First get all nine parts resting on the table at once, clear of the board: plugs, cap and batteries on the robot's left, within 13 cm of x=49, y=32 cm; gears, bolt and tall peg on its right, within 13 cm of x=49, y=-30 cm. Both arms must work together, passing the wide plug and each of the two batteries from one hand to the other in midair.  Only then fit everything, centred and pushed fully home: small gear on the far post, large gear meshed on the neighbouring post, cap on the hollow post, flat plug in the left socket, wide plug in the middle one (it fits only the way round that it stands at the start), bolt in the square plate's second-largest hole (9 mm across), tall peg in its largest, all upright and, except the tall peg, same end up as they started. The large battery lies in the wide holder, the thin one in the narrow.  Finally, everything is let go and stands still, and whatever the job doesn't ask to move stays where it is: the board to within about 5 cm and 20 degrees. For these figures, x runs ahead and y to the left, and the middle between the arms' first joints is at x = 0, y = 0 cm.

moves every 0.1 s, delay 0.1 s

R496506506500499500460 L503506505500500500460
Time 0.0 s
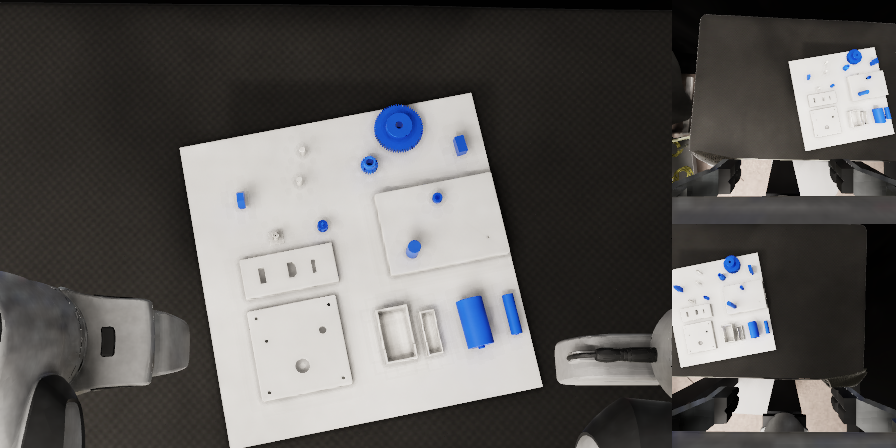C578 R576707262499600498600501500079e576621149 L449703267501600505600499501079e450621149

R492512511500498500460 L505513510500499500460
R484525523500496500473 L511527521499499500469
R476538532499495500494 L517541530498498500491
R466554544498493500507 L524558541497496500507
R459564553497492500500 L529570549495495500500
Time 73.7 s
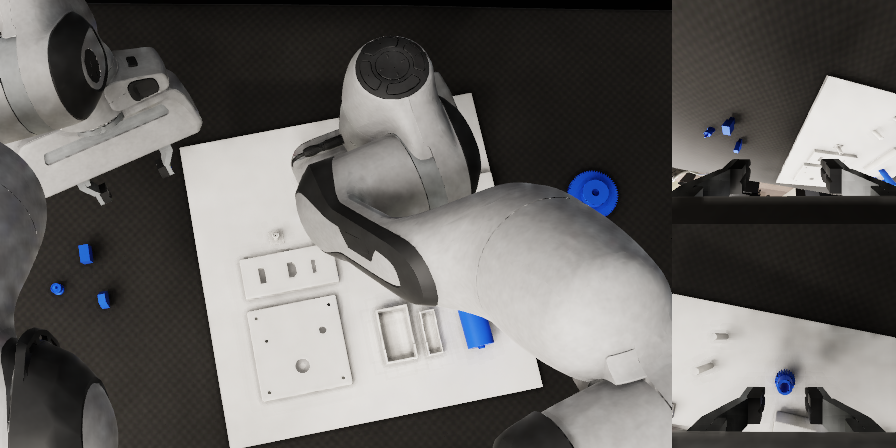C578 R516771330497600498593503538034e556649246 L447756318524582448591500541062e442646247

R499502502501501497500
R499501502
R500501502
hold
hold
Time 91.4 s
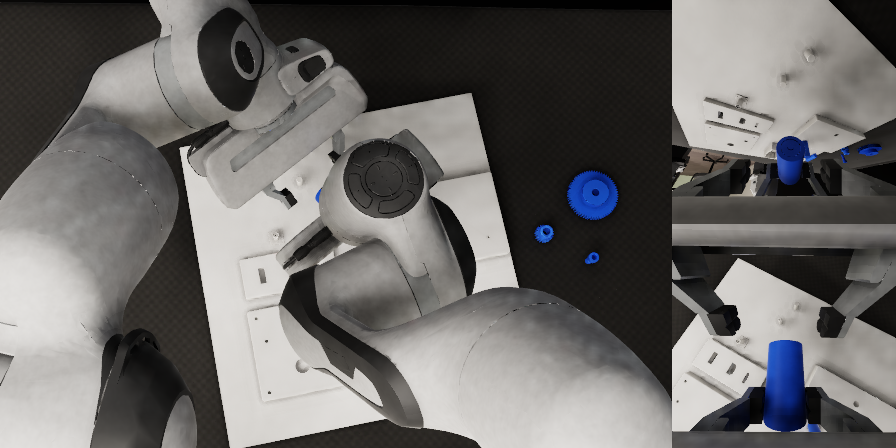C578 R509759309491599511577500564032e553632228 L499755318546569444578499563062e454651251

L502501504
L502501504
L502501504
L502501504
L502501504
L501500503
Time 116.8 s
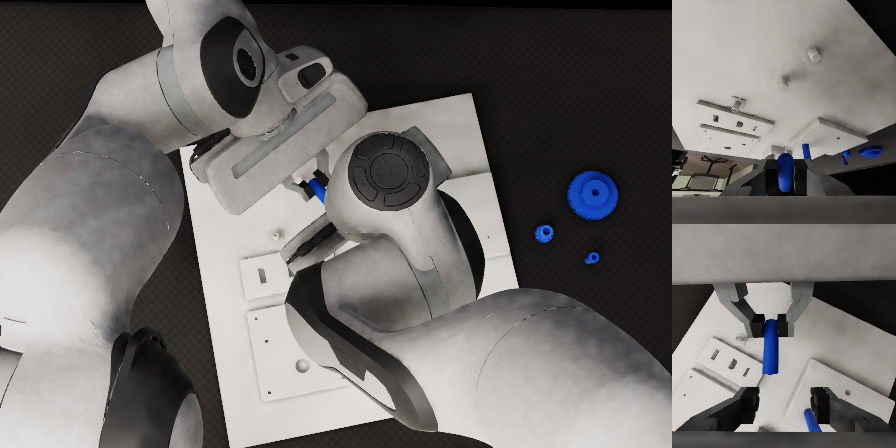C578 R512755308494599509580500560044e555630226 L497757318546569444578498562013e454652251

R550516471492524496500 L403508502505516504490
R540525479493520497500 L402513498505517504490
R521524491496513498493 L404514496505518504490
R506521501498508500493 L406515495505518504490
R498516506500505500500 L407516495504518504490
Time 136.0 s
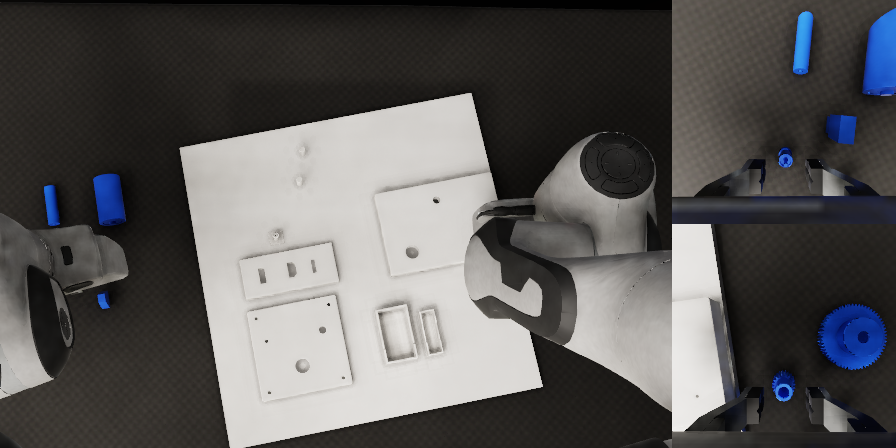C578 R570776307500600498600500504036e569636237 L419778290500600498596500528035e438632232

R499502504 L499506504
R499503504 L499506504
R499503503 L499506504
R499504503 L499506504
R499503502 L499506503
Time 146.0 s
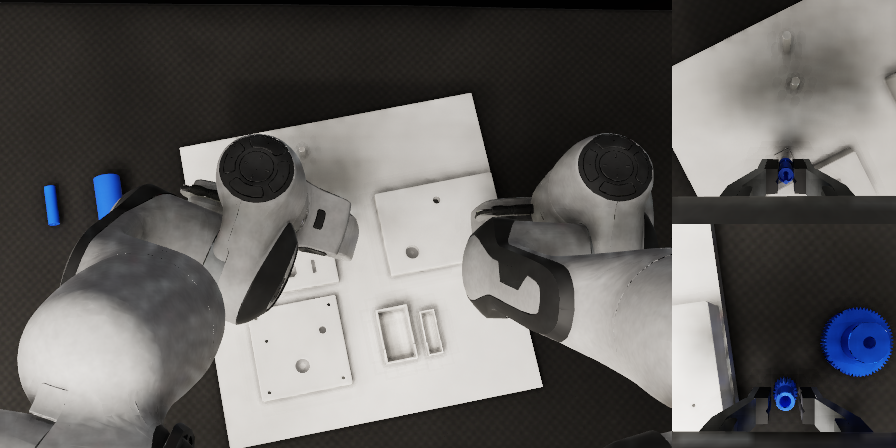C578 R570777308500600500600500504020e569637238 L486775308500600499596500473020e461637238

L496496497
R501493497500500500493 L496488494
R501486493500500500493 L495481491
R500468493500500500494 L490466489500499500500
R500452494 L485451487500498500500
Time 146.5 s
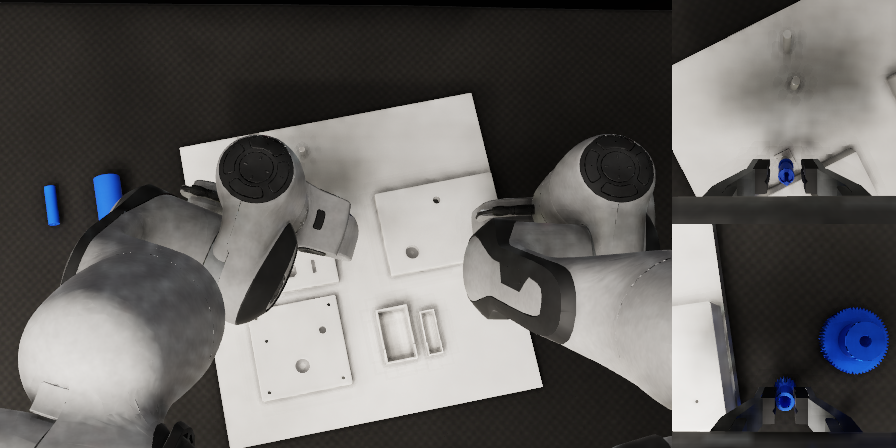C578 R570776308500600500600500504015e569635236 L486775308500600499596500473027e461636237

R485439501499495500490 L463449477500492500500
R470433506499490500490 L443453466500486499500
R448451514499483499490 L425465456500481499500
R433472520499477498490 L416477450499479499500
R423496527499474497490 L415485450500478499500
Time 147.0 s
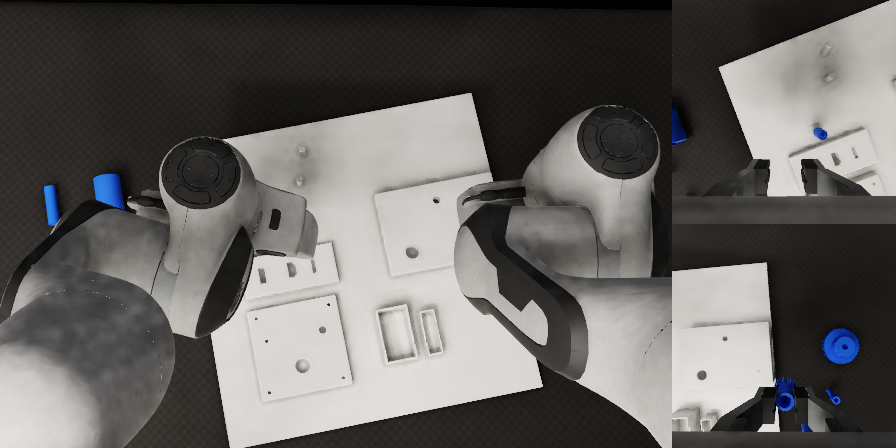C578 R560755310498600501599502513015e568627225 L470765303498600500599502485027e456629228

R420512532498472497490 L418490452501478498500
R421522537498472496490 L427496458501480498500
R423527542498472496490 L435501464501482498500
R423530545498472496490 L452508475501487498500
R423530546499473497490 L467514484502491498500
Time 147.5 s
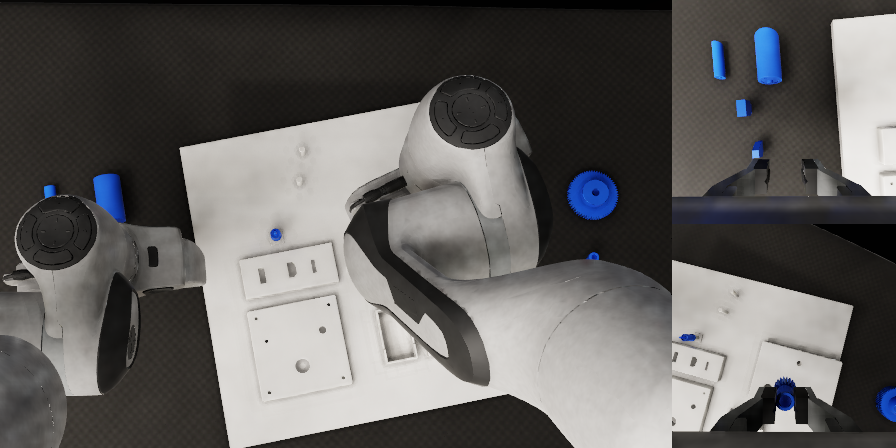C578 R525754317497600501587502549015e558632229 L438766289498600499599502515027e447625222

R428530545499475497490 L483516493501495498500
R433530544499477497490 L493519498
R448531541499482496490 L498515500
R460533538499486497490 L498510502
R477532534500491497490 L498504502
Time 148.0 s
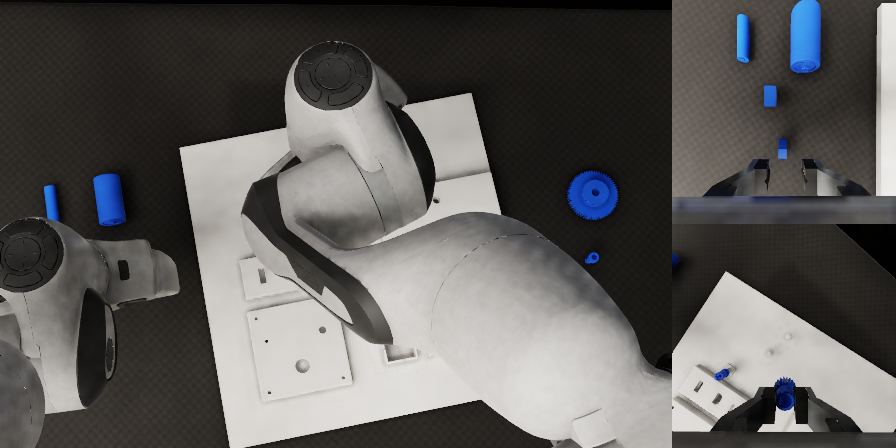C578 R501760326497600500572502570015e549643239 L434771287498600499598502519027e445626225

R489531529500495497490 L498501502
R497525523500497497490 L498499501
R501518518500498497490 L498499500
R502513514500499497490 L498500500
R503510512500499497490
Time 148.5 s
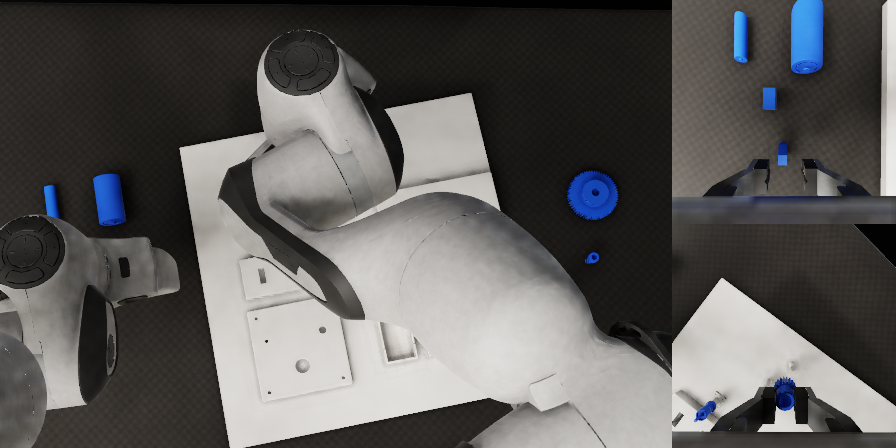C578 R495767331497600500568502573015e546652244 L434772288498600499598502520027e445627227

R503509511500499497490
R503510511500499497490 L499501501
R503511511499499497490
R502510511 L499501501
R500508510 L500502501
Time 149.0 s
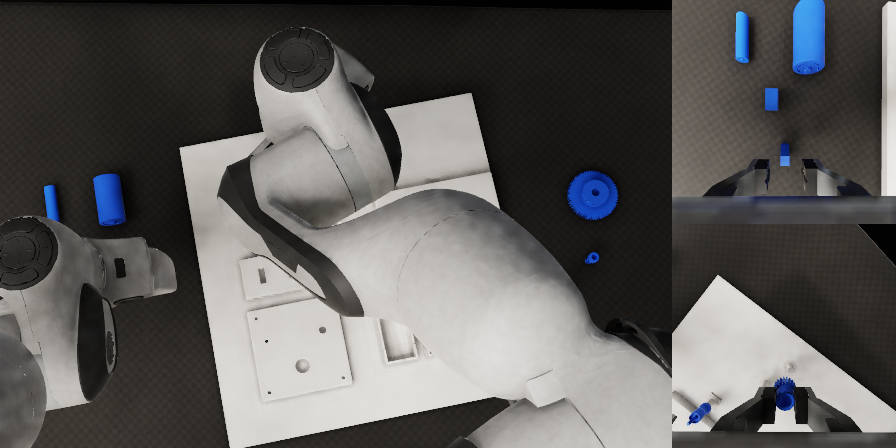C578 R496768332499600500567501575015e545653245 L433772288500600500598501519027e445628227

R500505508 L500501501
R500503506 L500501501
R500502505
R500502505
R500502505
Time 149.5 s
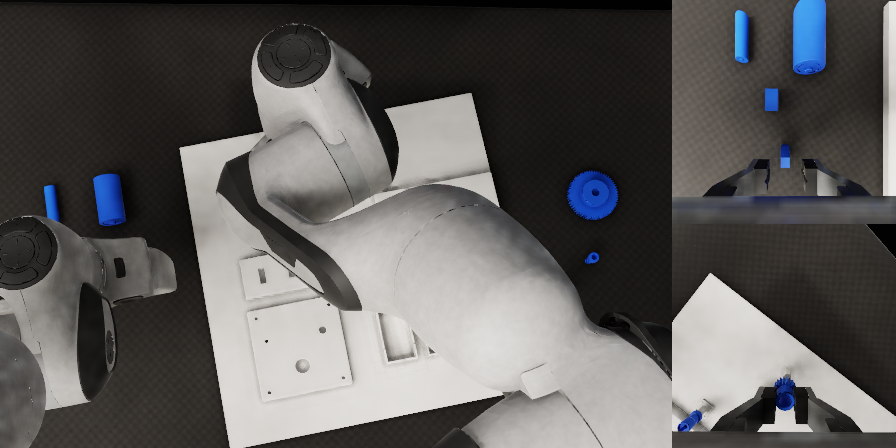C578 R495769333500600499566500575015e545656246 L433773288500600500598500519027e444628227

R500502504
R500502502
R499502501
hold
hold
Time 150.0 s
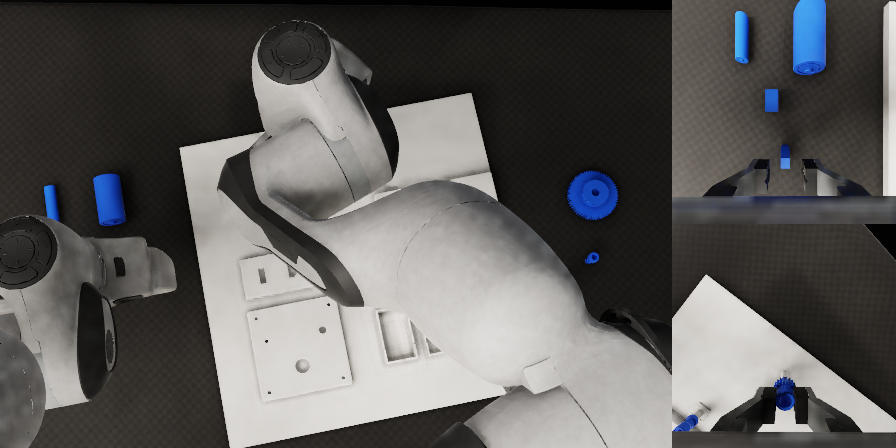C578 R495770334500600499567501574015e545657247 L433773288500600500598500519027e444628227

hold
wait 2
L500505500
R500500500 L500511499500501500500
R500500500 L500514499
R500501501 L500515499
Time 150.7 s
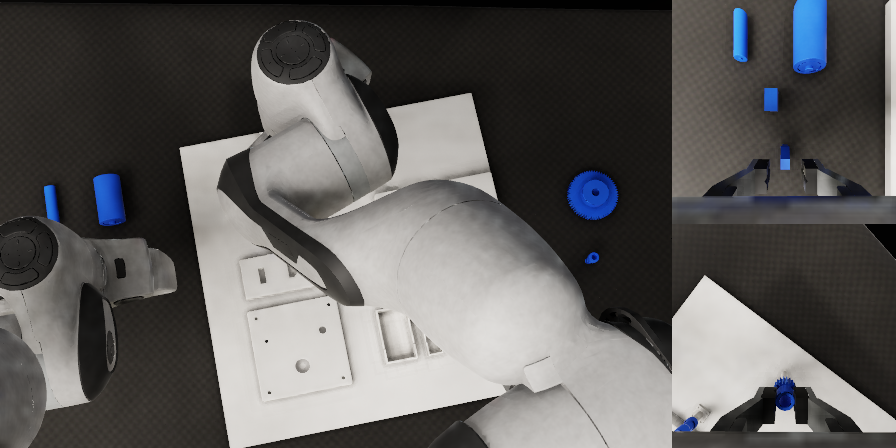C578 R495770334500600499567501574015e545657247 L433774288500600500598500519027e444628228

L500511500
R499501501 L499507502
R499501501 L499503502
R499502501 L499501503
R499502501 L500500502
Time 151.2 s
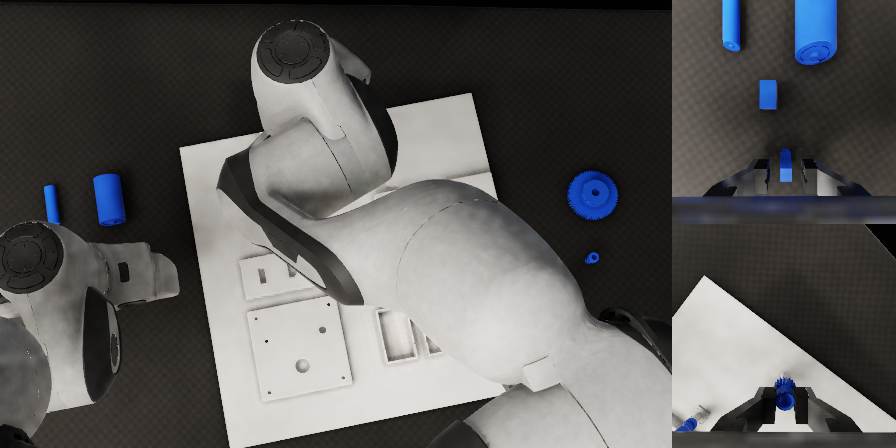C578 R495770335500600499567501574015e545657247 L433778288500600499598500518027e444631231

R499502501
L500500501
L500501501
R499501501 L500501502
R499502501 L500502502
R499502501
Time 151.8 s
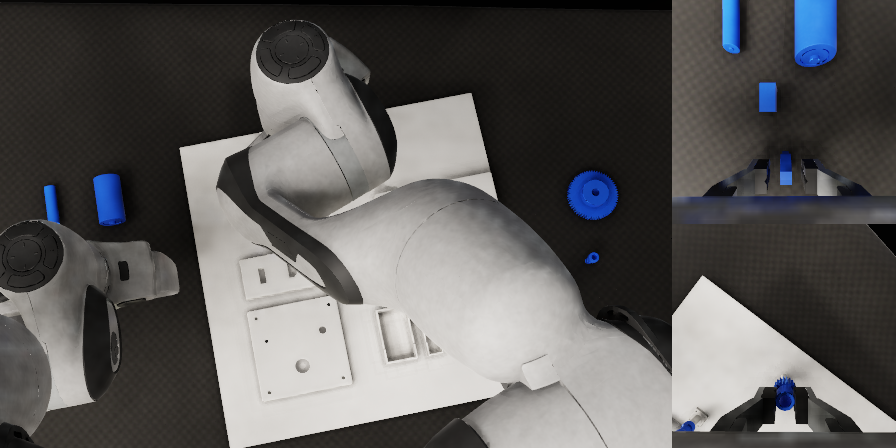C578 R495771335500600499567501574015e545658247 L433778288500600500598500518027e443631232

R499503500
R499502500
hold
hold
hold
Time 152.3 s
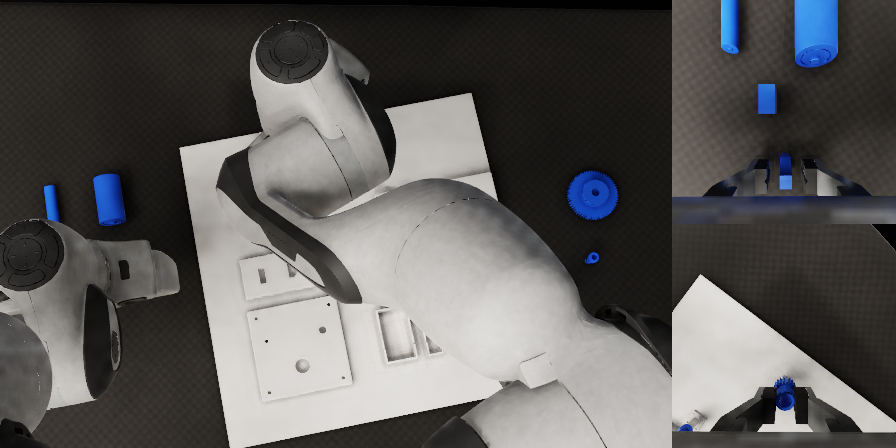C578 R495771335500600499567501574015e545658248 L433778288500600500598500518027e443631232

hold
R500503500
R500506500
R500508500
R500509500
R501509500
R501509500
R501508500
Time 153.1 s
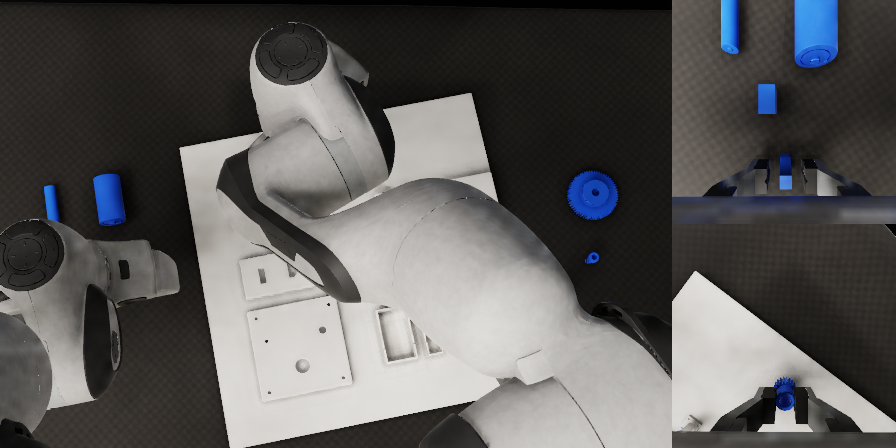C578 R495773335500600499567501574015e545660248 L433778288500600500598500518027e443631232

R501508499
R501507499
R501508499
R501509499
R502511498
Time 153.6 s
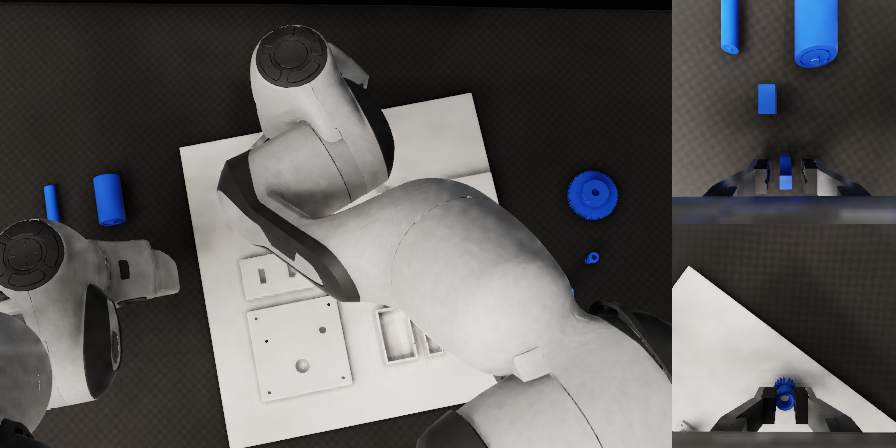C578 R495775335500600499567501574015e545661249 L433778288500600500598500518027e443631232

R502510498
R502509498
R502509498
R502509498
R502509498
R502509498
R502509498
R502509498
R501506498501500500516 L500499500500500500484
R501503498501500500516 L500500499500500500484
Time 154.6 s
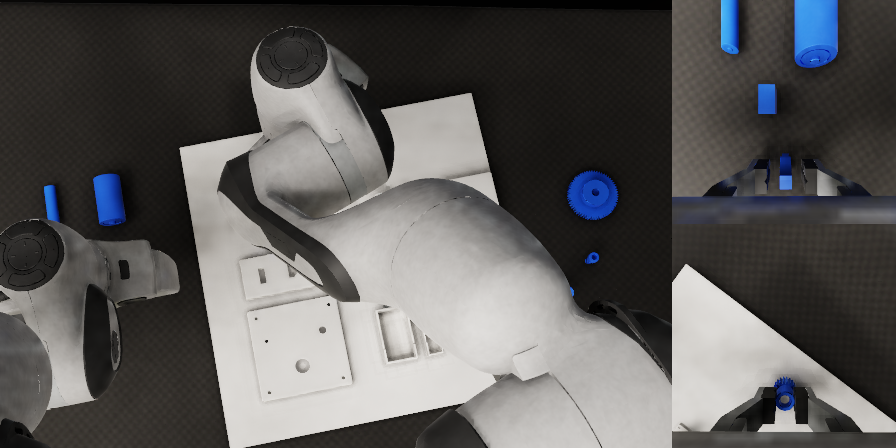C578 R494776335500600499567501574015e545661249 L433778288500600500598500518021e443631232

R501503498501500500514 L500499500500500500493
R500500498
R502489496 L500492496
R503480493 L501485493
R505459493 L508469493
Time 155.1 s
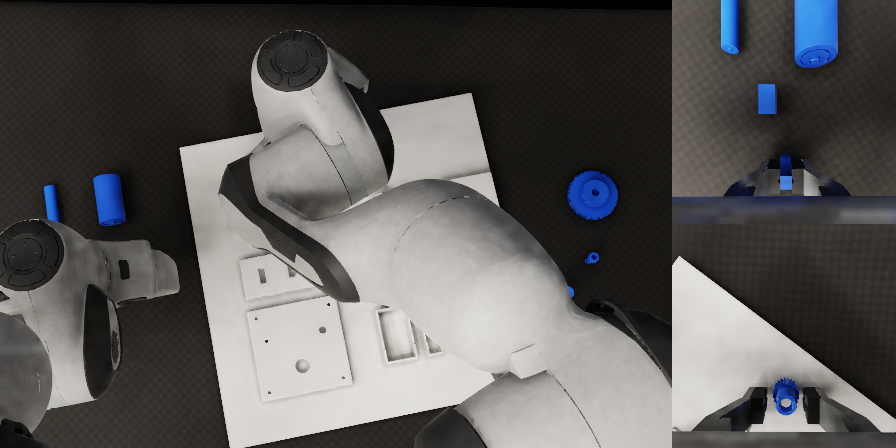C578 R495777334500600498567501574030e545661249 L433778288500600500598500518009e444631231

R507439492502501500500 L514454493
R533435485501508500500 L541453494
R560438477500516499500 L564458494
R586460470499522499500 L584473494
R601480465498526500500 L592486493
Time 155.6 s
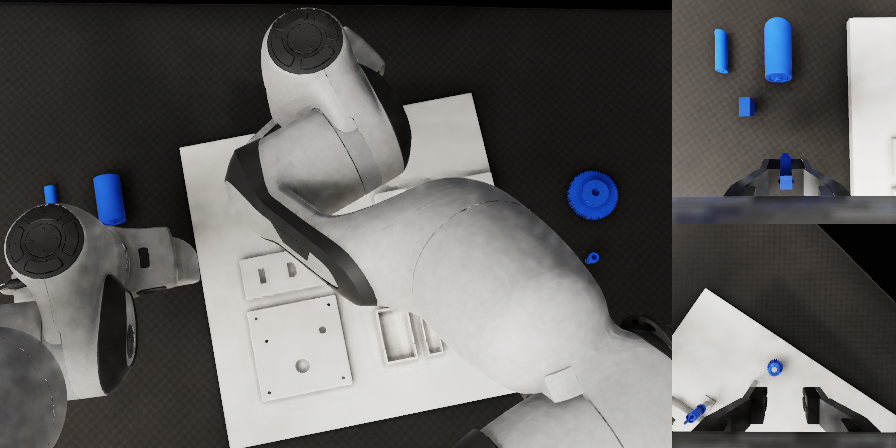C578 R501762336501600501573499568030e549652245 L444768291500600501599499517009e448626225

R604495463499528502500 L586497494
R600502462499529503500 L576503498
R596504462500529503523 L556509504
R593502463501529503523 L541515510498498502500
R592499465501529503514 L522520513498498502500
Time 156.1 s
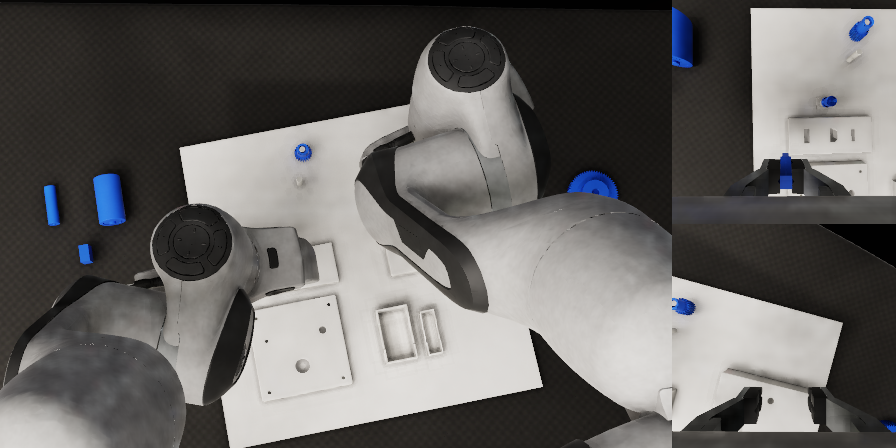C578 R540764329503600499592498540047e561640240 L476767290502600501599498517009e459626223

R591498466501530503500 L509523514498498502500
R587499469501529503500 L501518511499498502500
R583500472502528502500 L499512507
R566504479502523502500 L498506505
R552507485502519502500 L498502503
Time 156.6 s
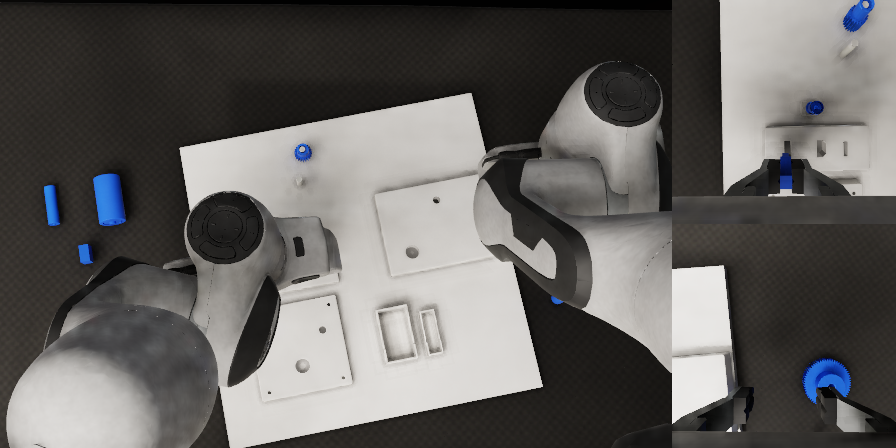C578 R575768321502600498600498507054e571637238 L481773294502600499598498518009e462630229

R529509493502513503500 L498501503
R514513500502509502500 L498501503
R504511502502505502500 L498501503
R500508503502504502500 L498502502
R500504503502503502500 L498503502
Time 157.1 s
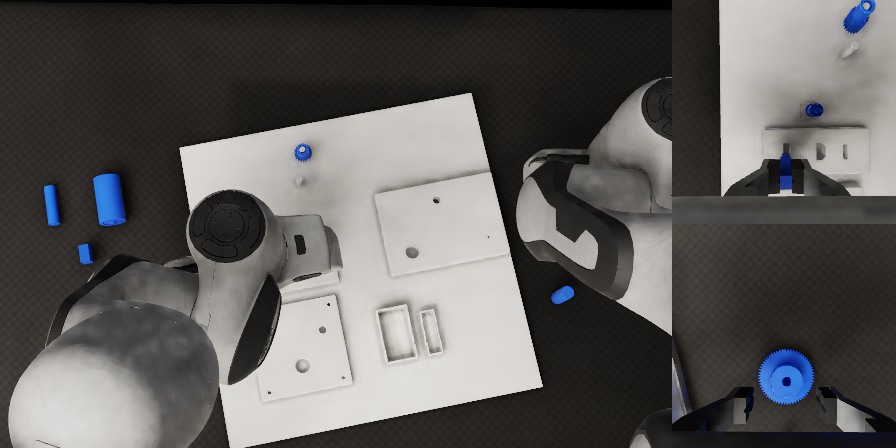C578 R586772320502600498600498495054e575638240 L481773294502600500598498518009e462630230

R500501503502503502500 L498503502
R500499503502503502500 L499503502
R500499502502503502500 L499503502
R500499502502503502500 L500503502
R500500502502503502500 L500502502
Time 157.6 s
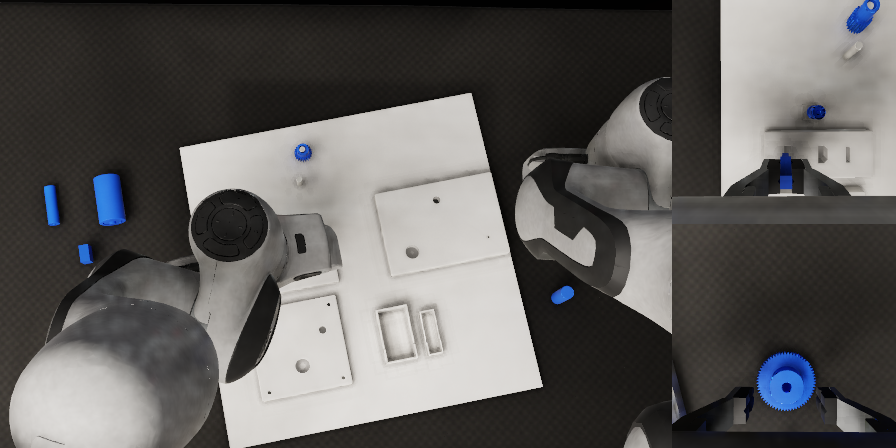C578 R586773320502600498600498495054e575639241 L481773295501600500598499519009e462631230

R501500502502502502500
hold
R501501500
R501501500
R501501500
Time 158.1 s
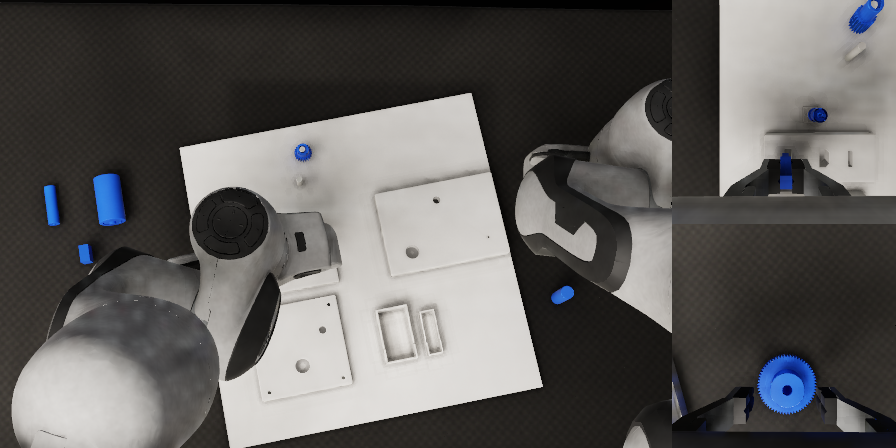C578 R586773321500600500600500491054e575640241 L481774295501600500598499519009e462631231

R501501500
hold
hold
hold
hold
